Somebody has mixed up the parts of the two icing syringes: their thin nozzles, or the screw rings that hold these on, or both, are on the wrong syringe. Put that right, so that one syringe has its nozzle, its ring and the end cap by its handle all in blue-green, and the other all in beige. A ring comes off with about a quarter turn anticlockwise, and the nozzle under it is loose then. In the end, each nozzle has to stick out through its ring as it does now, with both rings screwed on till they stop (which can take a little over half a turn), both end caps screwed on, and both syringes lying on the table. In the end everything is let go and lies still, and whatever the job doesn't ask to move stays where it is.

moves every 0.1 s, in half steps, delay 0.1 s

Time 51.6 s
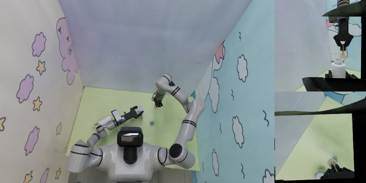C562 R539774372500600501550501414007e576698335 L512788371586500551551501414042e425755290

R504572499
R500574498
R500574498e492550492
R499574496e490550492
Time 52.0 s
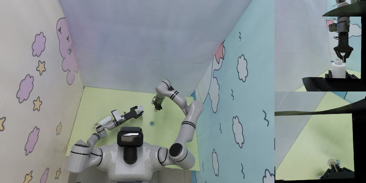C562 R541789372500600501551500414007e577705334 L512788371586500551551501414042e425755290

R497574497
R499574496
R499574496
R499568496
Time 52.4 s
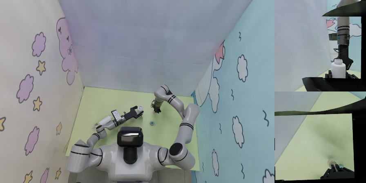C562 R541804372500600501550501414007e575714332 L512788371586500551551501414042e425755290

R497544497
R498536499
R500536500
R499536496
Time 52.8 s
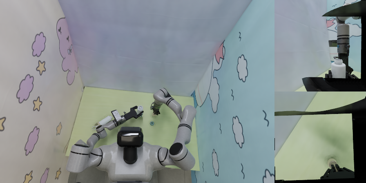C562 R540813372500600501550501414007e572719331 L512788371586500551551501414042e425755290

R499530496
R500524498
R500518498
R500516498
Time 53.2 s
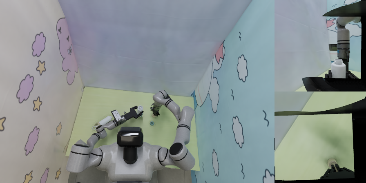C562 R540818372500600500550500414007e570721331 L512788371586500551551501414042e425755290

R502516500
R502518500
R500516498
R499510496
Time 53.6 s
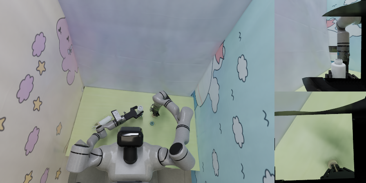C562 R540821372500600500550500414007e569723330 L512788371586500551551501414042e425755290

R501506498
hold
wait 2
R502502500500500500536
R502502500500500500536
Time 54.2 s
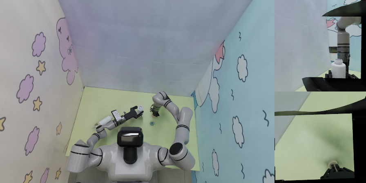C562 R540822371500600500550500414011e569723330 L512788371586500551551501414042e425755290

R500502500498500500528
R498500500500500500509
R494498501
hold
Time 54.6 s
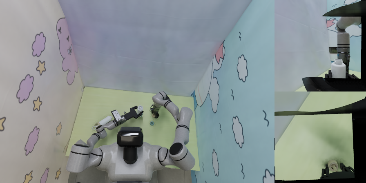C562 R540822371500600500550500414042e569723330 L512788371586500551551501414042e425755290

R504500501
hold
R500466500
R500432498
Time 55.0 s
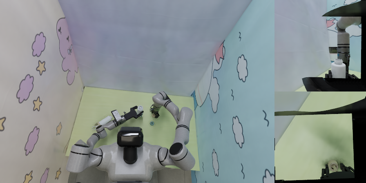C562 R540821371500600500550500414042e570723330 L512788371586500551551501414042e425755290

R497432488
R496448474
R491476455
R490494451
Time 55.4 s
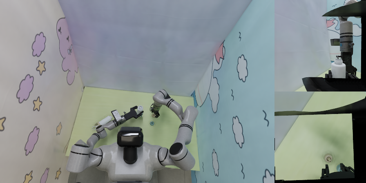C562 R538810367500600501550501414042e575718330 L512788371586500551551501414042e425755290

R492502452
R495500464
R497500478
R498506484
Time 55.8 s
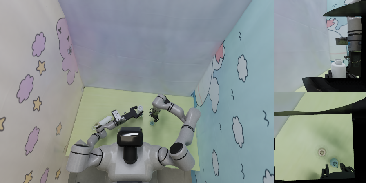C562 R536809359500600500550501414042e579720328 L512788371586500551551501414042e425755290

R498512484
R496512484
R493510489
R495510489
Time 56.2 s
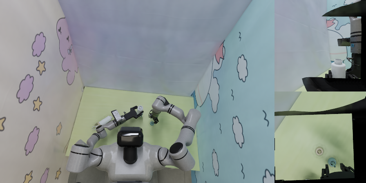C562 R536811356500600500550500414042e579721327 L512788371586500551551501414042e425755290

R495510487
R495510489
R494508493
R497504497
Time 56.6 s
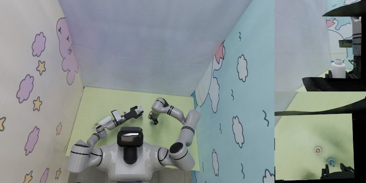C562 R536813354500600500550500414042e579722326 L512788371586500551551501414042e425755290

hold
hold
hold
R498514499500500500485
R498526499500500500485
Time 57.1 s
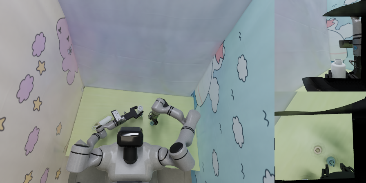C562 R535814354500600501550500414039e579723326 L512788371586500551551501414042e425755290

R499526496498498500490
R500520498
R500516498
R498516499
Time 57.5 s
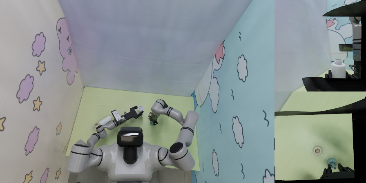C562 R535818354500600500551500414027e578725325 L512788371586500551551501414042e425755290

R500516500
R500514500
R500514498
R500510498
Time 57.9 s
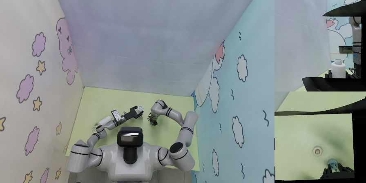C562 R535821354500600500551500414027e577726325 L512788371586500551551501414042e425755290

R500504498
hold
hold
hold
R500500500500500500473
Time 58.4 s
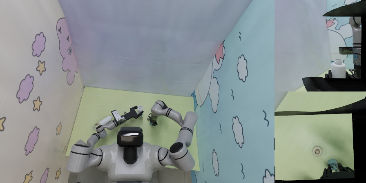C562 R535822354500600500551500414027e577727324 L512788371586500551551501414042e425755290

R500500500500500500473
R500500500500500500486
R500500500500500500494
R500500500500500500494
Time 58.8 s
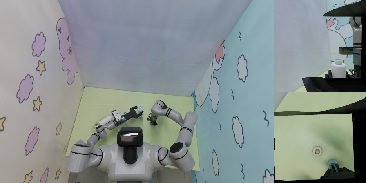C562 R535822354500600500551500414007e577726324 L512788371586500551551501414042e425755290

R500500500500500500494
R500462500500494500494
R500424500500486500494
R502398508502482500494
R503390505502482500494
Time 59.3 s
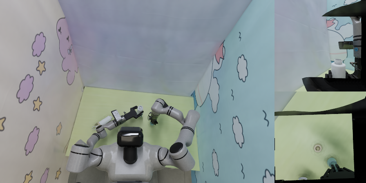C562 R535812353500600499557500418007e579722326 L512788371586500551551501414042e425755290

R504384507502480500494
R505386505502480500494
R503386505502480500494
R503386503500480498494
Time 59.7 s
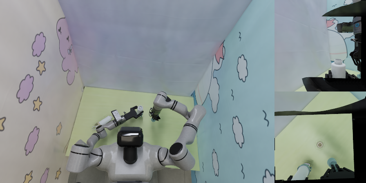C562 R535789353500600500568500427007e581709330 L512788371586500551551501414042e425755290

R488388511502476500494
R478390518502472500494
R459424527502474500494
R444456533502476500494
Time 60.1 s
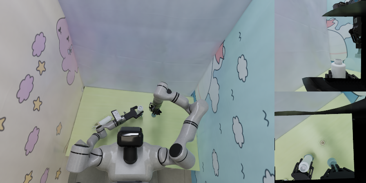C562 R532768356500600500580500440007e578696334 L512788371586500551551501414042e425755290

R438472530500476500494
R463484518500486500494
R464494520500486500494
R457498525500484500494
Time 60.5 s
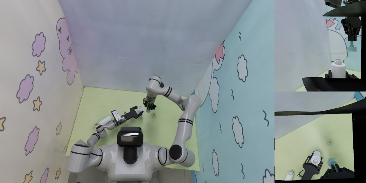C562 R523763361500600500588500452007e567692339 L512788371586500551551501414042e425755290

R450498523500484502494
R461500518500488500494
R471500516500492500494
R476504510500492500494
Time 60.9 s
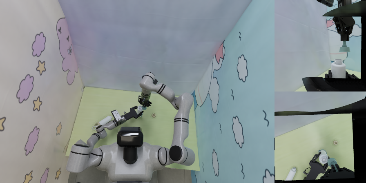C562 R515763366500600500592500460007e559691340 L512788371586500551551501414042e425755290

R482508509502494500494
R485508506
R487508507500496500494
R489508507
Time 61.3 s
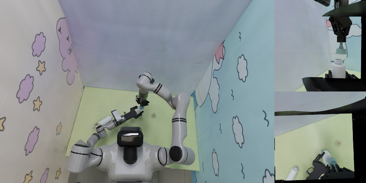C562 R512764368500600500593500464007e555691341 L512788371586500551551501414042e425755290

R487508505500496500494
R489506505
R491504504
R497502503
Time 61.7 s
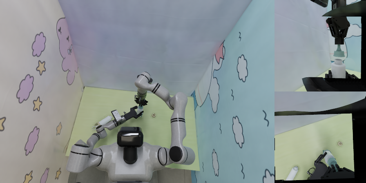C562 R510766369500600500594500465007e552692341 L512788371586500551551501414042e425755290

hold
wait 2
R498506500
R498512500500498502494
R500516500
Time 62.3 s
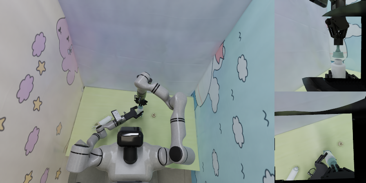C562 R509767369500600500594500466007e552692341 L512788371586500551551501414042e425755290

R502516500
R501514498
R500514500
R500510500
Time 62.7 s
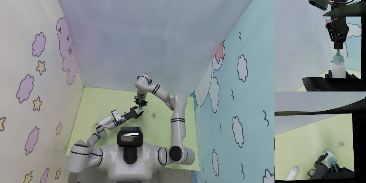C562 R509770369500600500594500467007e553694341 L512788371586500551551501414042e425755290

R500504500
hold
hold
hold
R500500500500500500534
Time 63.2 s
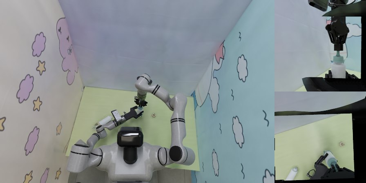C562 R509770369500600500594500466007e553695341 L512788371586500551551501414042e425755290

R500500500500500500534
R500500500500500500526
R500500500500500500508
hold
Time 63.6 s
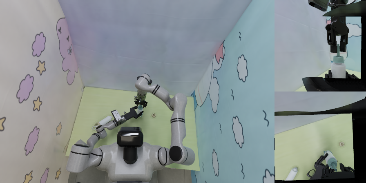C562 R509770369500600500594500466039e553695341 L512788371586500551551501414042e425755290

hold
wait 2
R500508500
R500514500
R500516500
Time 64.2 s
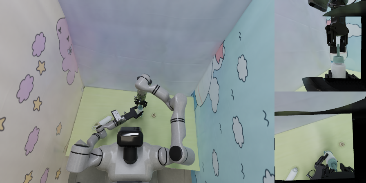C562 R509771369500600500594500466040e553695341 L512788371586500551551501414042e425755290

R500514500
R500514500
R500514500
R500508498
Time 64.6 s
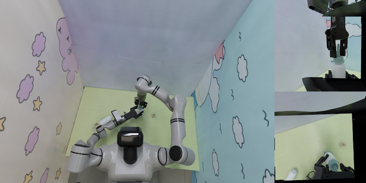C562 R509774369500600500594500466040e553697341 L512788371586500551551501414042e425755290

hold
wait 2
R500502500
R500504500
R500504500
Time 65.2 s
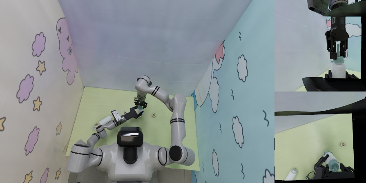C562 R509775369500600500594500466040e553697341 L512788371586500551551501414042e425755290

hold
hold
hold
R500500500500500500461
R500500500500500500461
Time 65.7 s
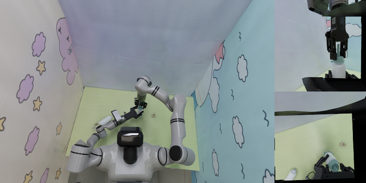C562 R509775369500600500594500466034e553698341 L512788371586500551551501414042e425755290

R500500500500500500472
R500500500500500500472
R500500500500500500472
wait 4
R500502500500524500490
R500504500500548500490
R500504498500568500490
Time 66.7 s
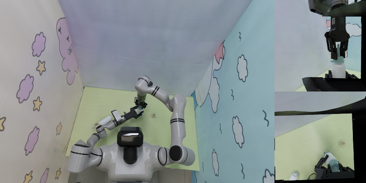C562 R509776369500600500589500454029e553698341 L512789371586500551551501414042e425755290

R500502498500584500490
R500502500500588500490
R500502500500588498490
R500504498498588500490
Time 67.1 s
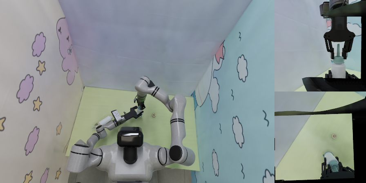C562 R509776369500600501543501410029e553699341 L512789371586501551551501414042e425755290

R501502498500588500490 L500496500
R502502500500588500490
R500502500500588500490
R500502500500590500490
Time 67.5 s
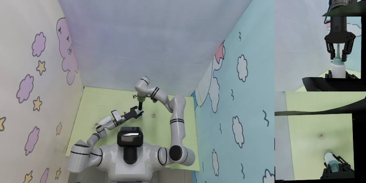C562 R509777369500600500475500403029e553700340 L512788371586500551551501414042e425755290

R500504500500588500490
R500504500500588500490e495520497
R500502500500588500490e495522497
R501502498500588500490
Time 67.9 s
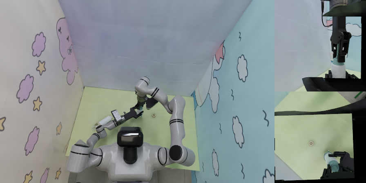C562 R509777369500600500419500442029e552703340 L512789371586500551551501414042e425755290

R501502498500588500490
R502502500498588500490
R500502500498588500490
R500500500500500500490
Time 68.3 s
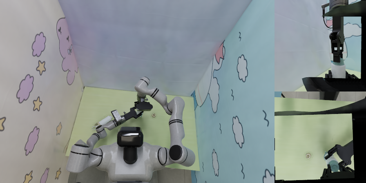C562 R509777369500600500400500506030e551705340 L512789371586500551551501414042e425755290

R500500500500500500490
R500500500500528500490
R500500500500508500490
hold
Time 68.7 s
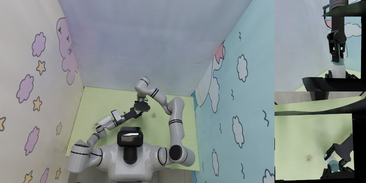C562 R509777369500600500401500515029e551706340 L512789371586500551551501414042e425755290

R500500498500508500490
R500500500500514500490
R500500500498510500490
hold
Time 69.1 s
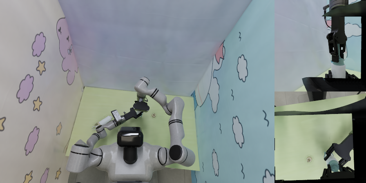C562 R509777369500600500402500519029e551706340 L512789371586500551551501414042e425755290

hold
hold
hold
R500500500500500500514
R500500500500500500514
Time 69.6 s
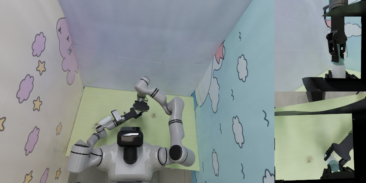C562 R509777369500600500402500521030e551706340 L512789371586500551551501414042e425755290

R500500500500500500512
hold
hold
hold
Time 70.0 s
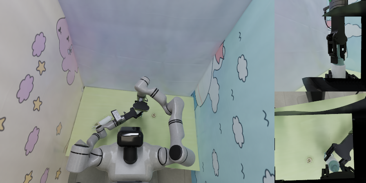C562 R509777369500600500402500521042e551705340 L512788371586500551551501414042e425755290

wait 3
R500470500
R500440500
R500442502
R505442503502496500500
R509434502500492500500
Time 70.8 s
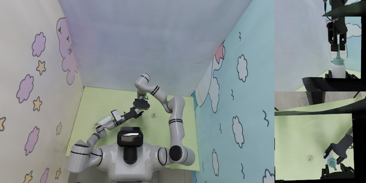C562 R509768369500600500402500520042e550700341 L512788371586500551551501414042e424755291

R507448502500494500500 Le490496509
R519472503502482500500 Le490496509
R530484503500466500500 L493500506
R538492503500464500500e541482498 L498502492501506510490
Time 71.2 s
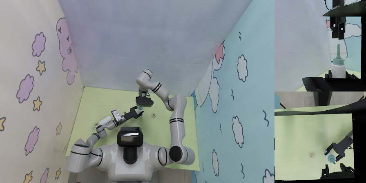C562 R512759369500600500400500507042e552695341 L512788371586500551551501414042e423754291

R538496503500466500500e543484497 L498504478502514522490
R540498504500466500500 L490508476503516530490
R538498505500464500500 L485516473504518534490
R538500503500464500500 L486514470504520534490
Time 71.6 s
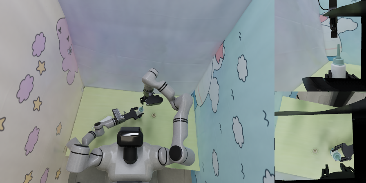C562 R519759370500600500402500479042e559693340 L512789367590513542541509409042e414750293

R540500502500466500500 L487514472504518534490
R540502502500466500500 L487518472505518536490
R538502503500466500500 L488520470505520536490
R535504501500464500500e535488491 L485520473505520536490
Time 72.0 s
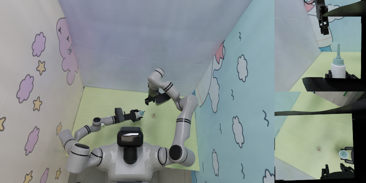C562 R527759370500600500412500453042e565693339 L511791360589533530525519405042e402740303

R533508502500464500500e532488490 L485522473505520536490e482418577
R532510504502466500500 L485522473506520533490e497412579
R530514503500466500500 L485524473509520535490
R529518501500464500500 L483524475503516534490
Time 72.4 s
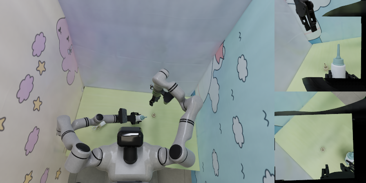C562 R533761371500600500429500430042e571692338 L510795353583553519505527404042e400723318

R527522501500466500500 L483522482505518536490
R523530500500464500500 L482526478505518536490
R519534501500464500500 L483524484501524529490
R513522501500482498500 L483520490499512521490
